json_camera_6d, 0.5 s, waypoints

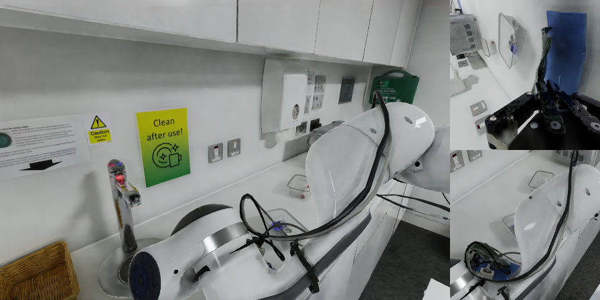R 29 269 582, 41 28 87, -42 90 -10, 7. Camera 537, 0 -95 -31
{"arm": {"position": [0.029, 0.269, 0.582], "rotation": [0.812, 0.321, -0.487, -0.416, 0.904, -0.098], "gripper": 0.007}}

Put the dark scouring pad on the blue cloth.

{"arm": {"position": [0.017, 0.303, 0.575], "rotation": [0.818, 0.286, -0.499, -0.398, 0.908, -0.130], "gripper": 0.000}}
